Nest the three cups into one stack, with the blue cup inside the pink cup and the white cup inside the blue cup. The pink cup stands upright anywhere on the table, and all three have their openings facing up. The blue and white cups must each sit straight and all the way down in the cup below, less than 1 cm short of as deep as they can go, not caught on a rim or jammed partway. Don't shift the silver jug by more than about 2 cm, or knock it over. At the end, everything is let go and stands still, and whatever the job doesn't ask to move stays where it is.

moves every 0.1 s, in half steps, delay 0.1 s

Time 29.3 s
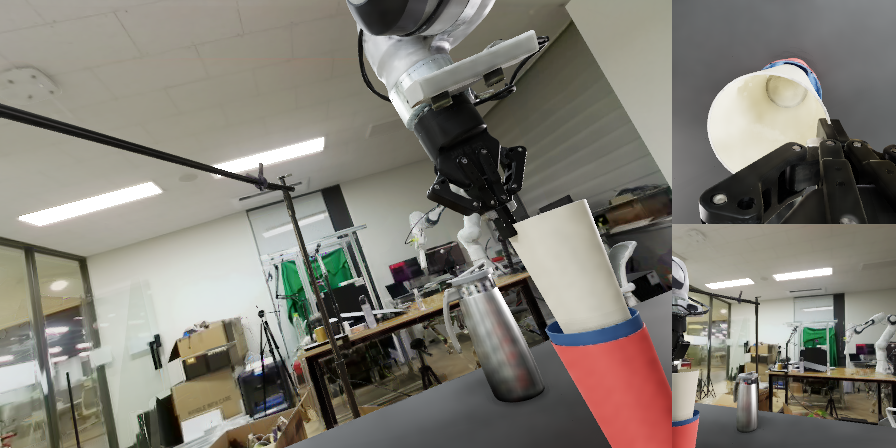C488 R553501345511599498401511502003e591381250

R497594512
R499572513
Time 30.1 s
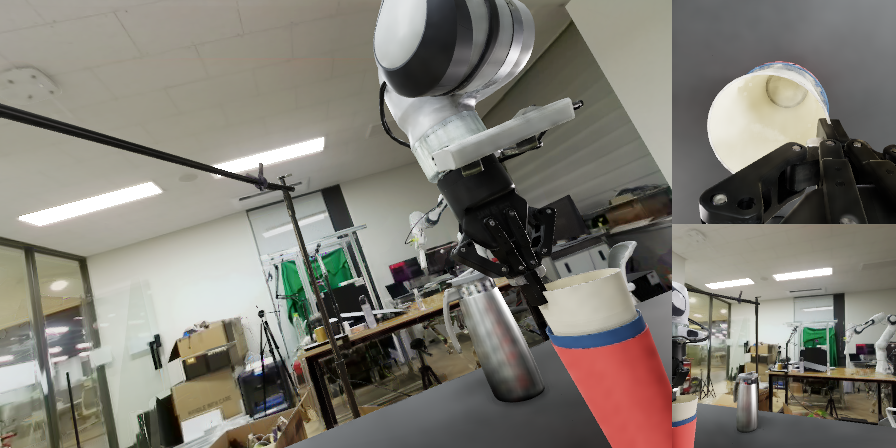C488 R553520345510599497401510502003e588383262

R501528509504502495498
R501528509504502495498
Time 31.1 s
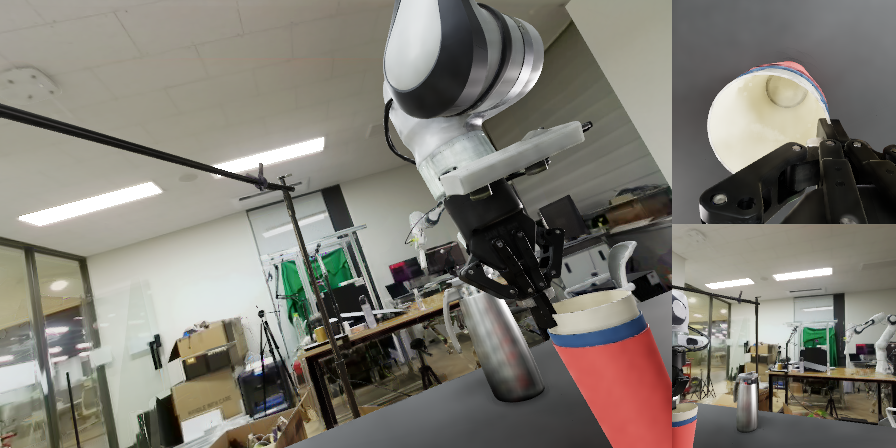C488 R553526345511599497401511502003e587385267

R500506504
R498502504500500500534
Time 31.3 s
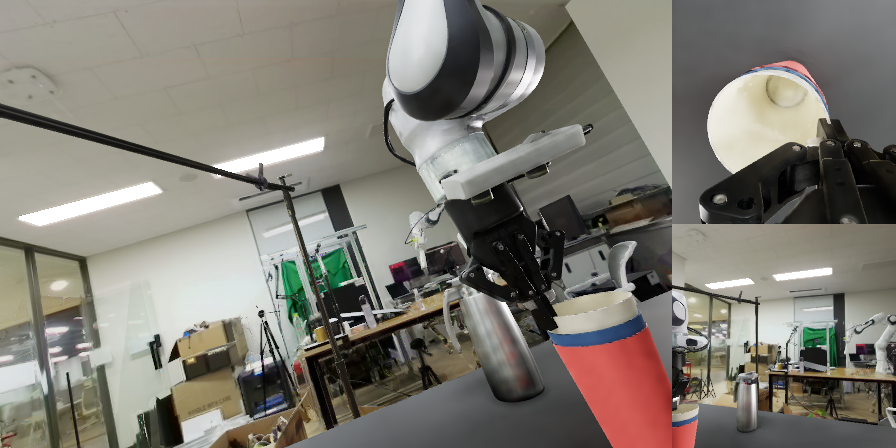C488 R553526346512599498401512502003e587385267

R497500501500500500534
R497498501500500500531
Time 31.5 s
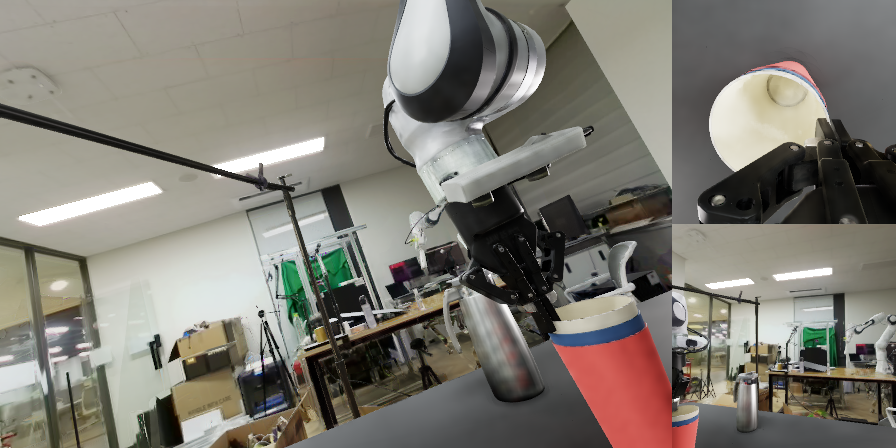C488 R553527346512599498401512502009e587385268

R497498501500500500522
R497498501500500500513
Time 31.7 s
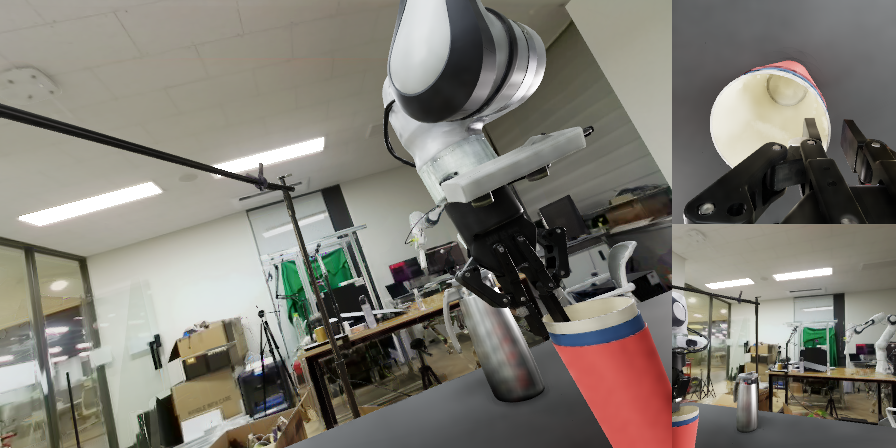C488 R553527346512599498401512502027e587385268

hold
hold
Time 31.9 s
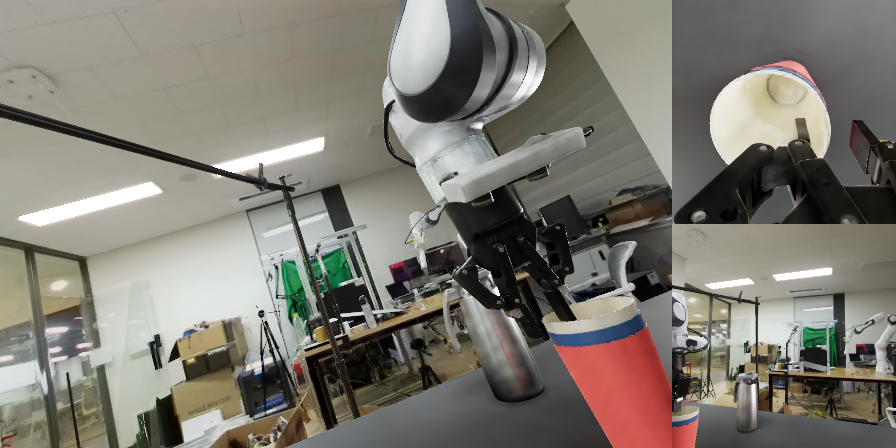C488 R553527346512599498401512502036e587385268

hold
hold
hold
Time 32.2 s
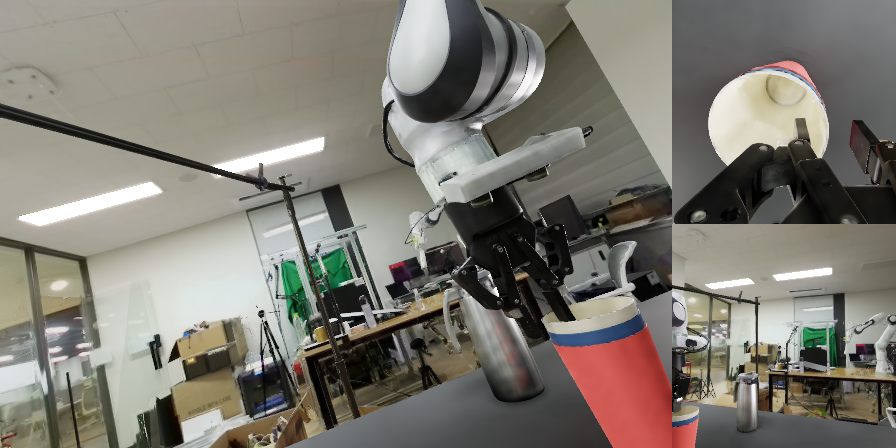C488 R553527346512599499401512502036e587385268

hold
hold
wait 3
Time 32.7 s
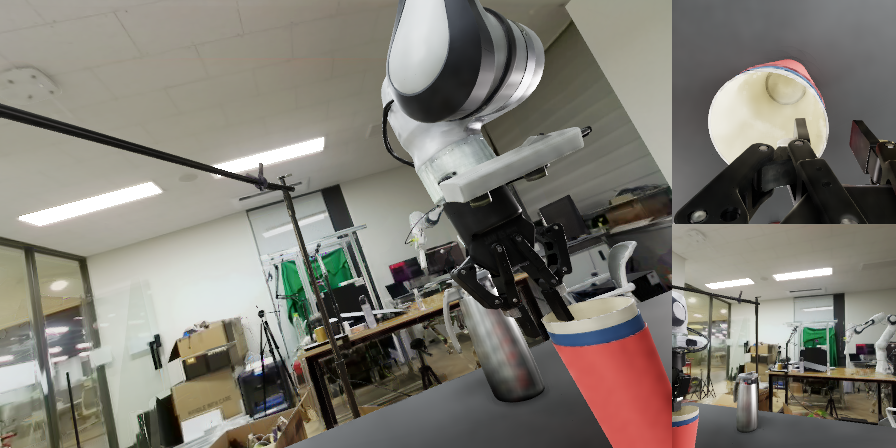C488 R553527346512599499401512503036e587385268

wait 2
R501480498
R501460498
R502426496498500499540
R503396493498500499540
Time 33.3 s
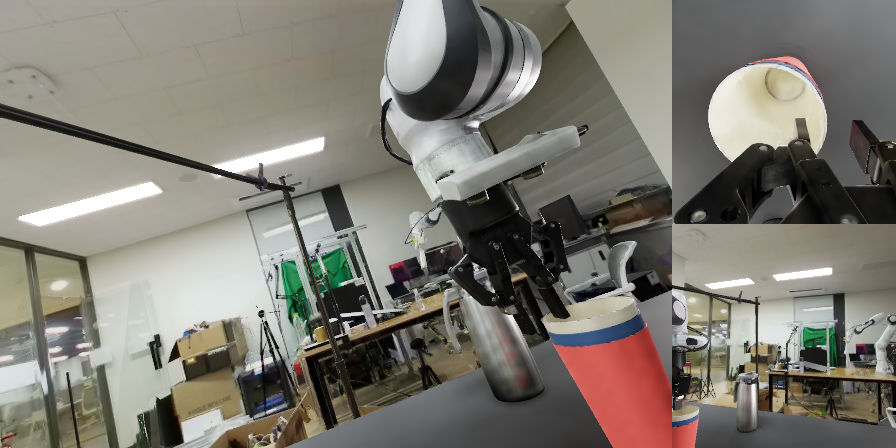C488 R552525347512599499401512503037e587385267

R501378487497500501540
R500370485497498503540
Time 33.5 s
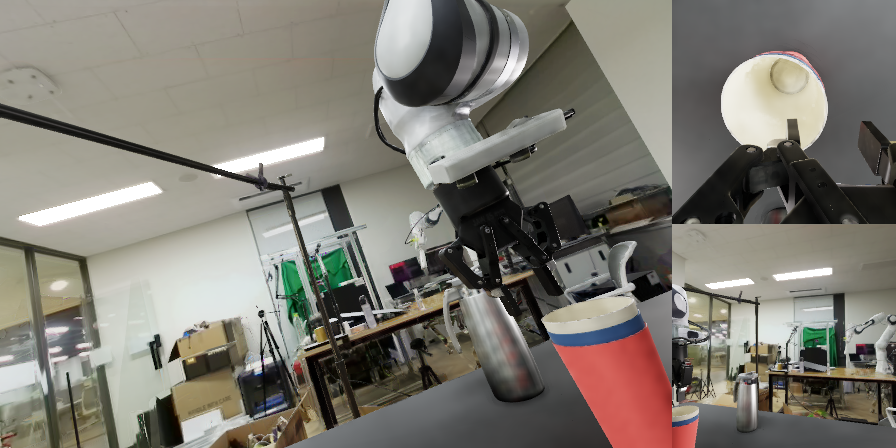C488 R553518348513599500401513504052e588383263

R500404480497496503531
R500442480497496503522
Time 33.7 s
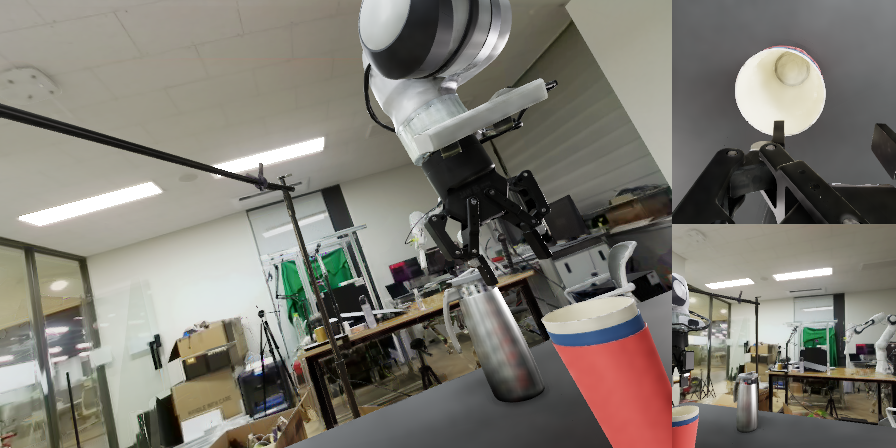C488 R553509349514599500401513504070e589382257

R500478480494496504513
R500496480492498503500
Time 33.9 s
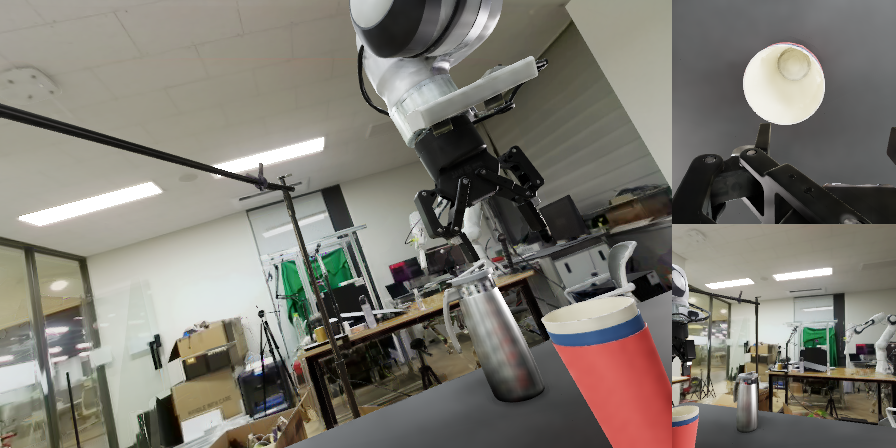C488 R553504348514599501401514504086e590381253

R499502482492498503500
R499502482492498503500
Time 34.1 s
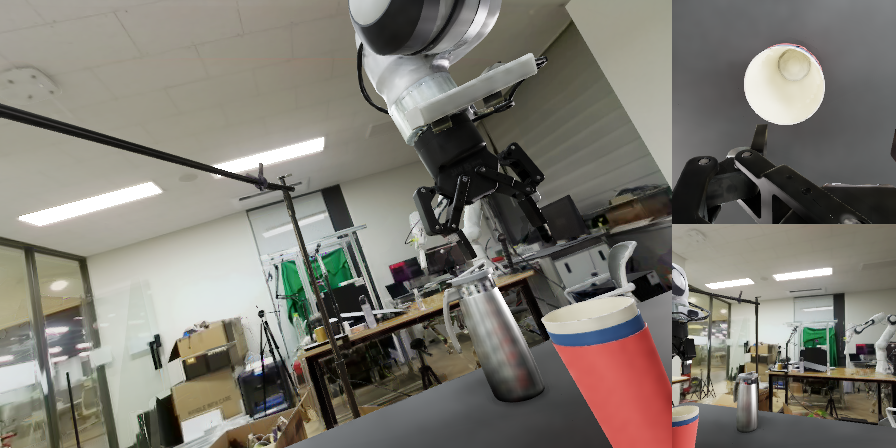C488 R553504348514599501401514504087e590381253

R499500487494498504500
R499498491
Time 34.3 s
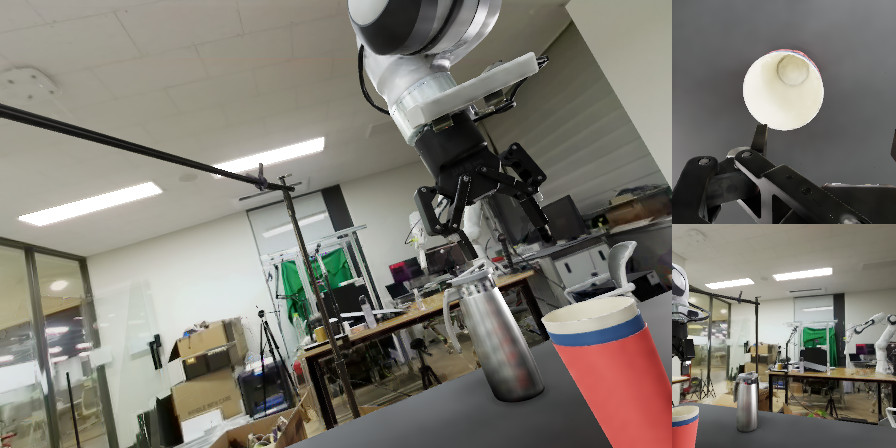C488 R553504347513599499401513503087e590381253

R502498496
R503498499
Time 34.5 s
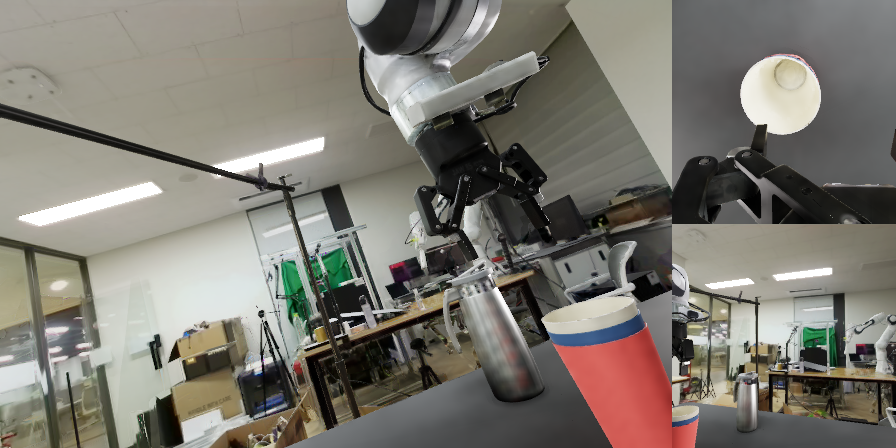C488 R552504346512599498401512503087e590381253

R504498500
R504496500
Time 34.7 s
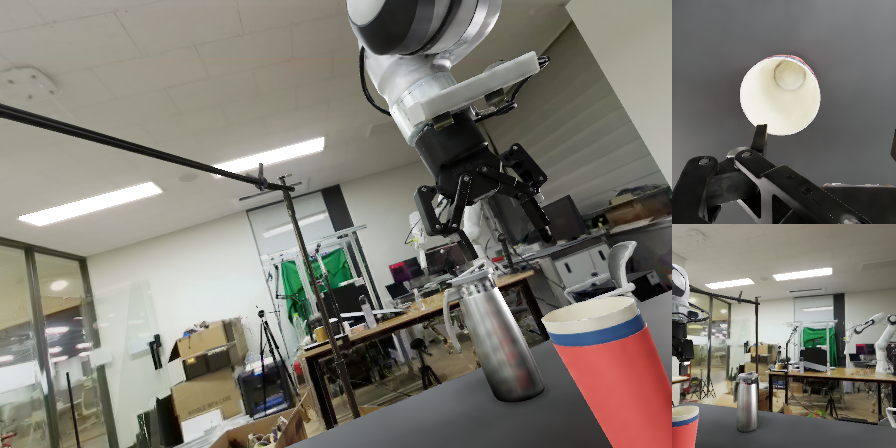C488 R552504346512599498401512502087e590381253

R504498500
hold
hold
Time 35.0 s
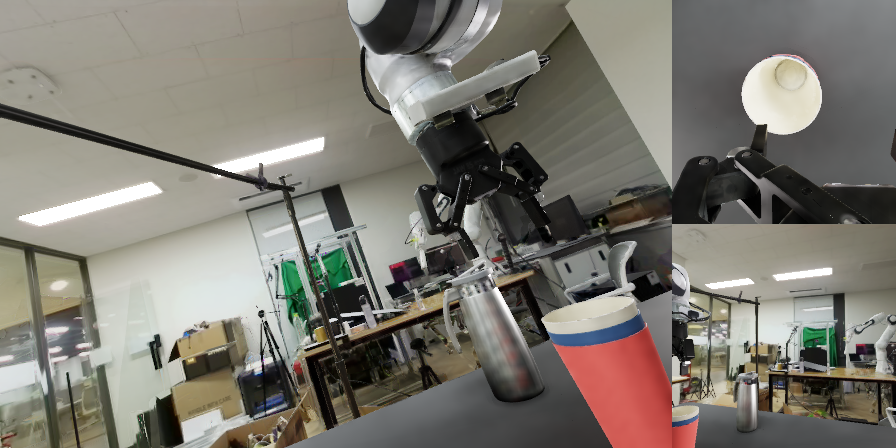C488 R553504346512599498401512503087e590381253

hold
hold
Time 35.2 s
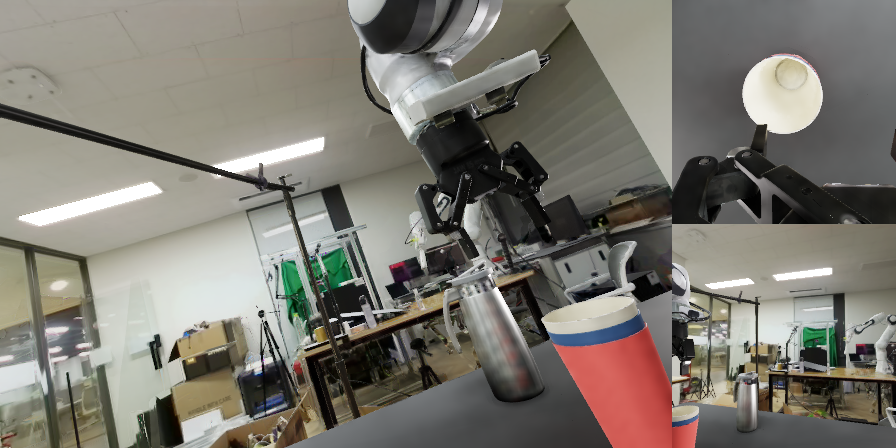C488 R553504346512599498401512503087e590381253

hold
hold
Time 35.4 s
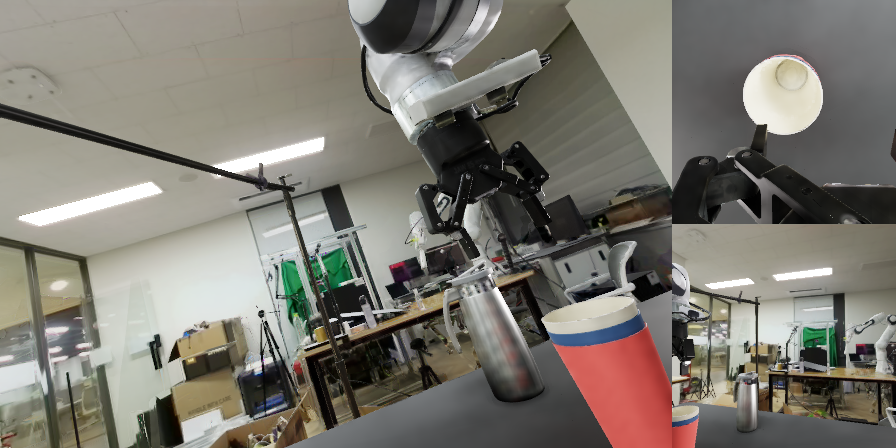C488 R553504346512599498401512503087e590381253

hold
hold
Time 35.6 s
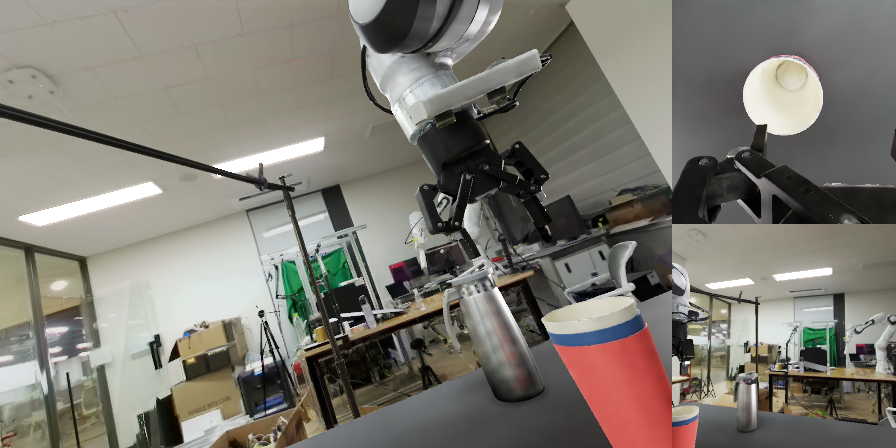C488 R553504346512599498401512503087e590381252

hold
hold
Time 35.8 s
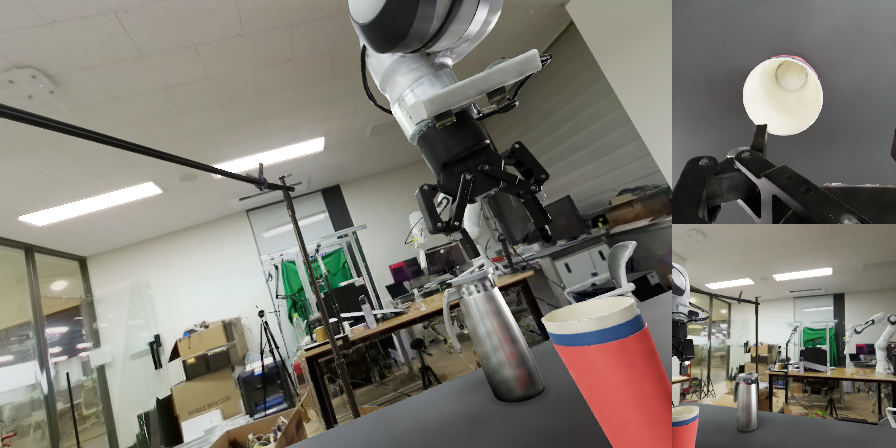C488 R553504346512599498401512503087e590381252

hold
hold
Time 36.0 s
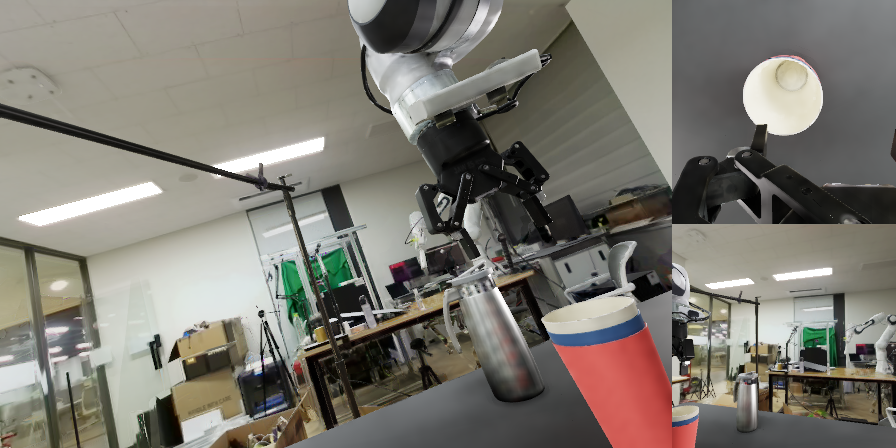C488 R553504346512599498401512503087e590381252

hold
hold
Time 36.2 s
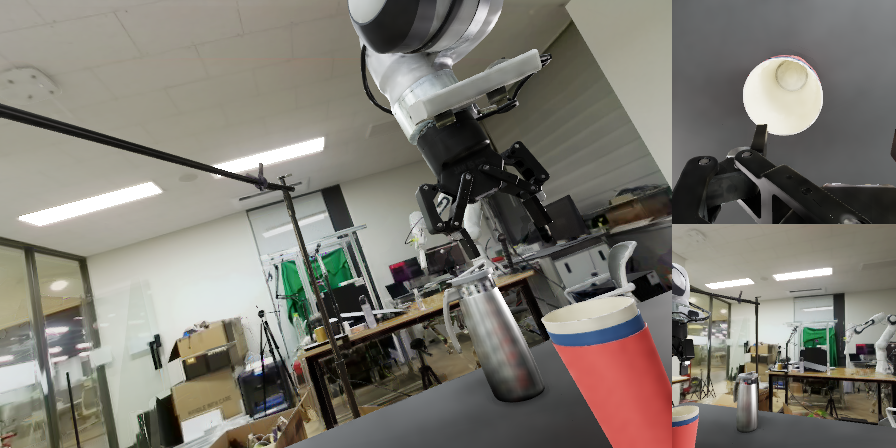C488 R553504346512599498401512503087e590381252

done
